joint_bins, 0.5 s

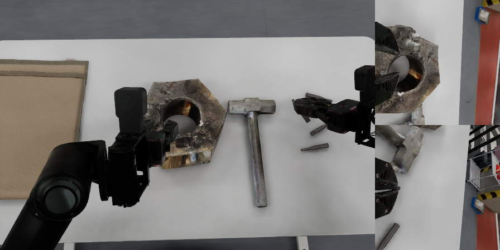R joints -25 -36 11 -70 -25 37 43, 586 -327 48, 59 52 -62, 48 -84 -25, 8. L joints -18 19 -27 -121 83 56 70, 479 37 154, 69 -19 -70, -11 -98 15, 29. Camera 149 -4 864, 42 -3 -91, -2 -100 2

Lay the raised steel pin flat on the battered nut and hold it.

143 160 78 92 81 185 80 0 131 120 125 152 127 93 69 77
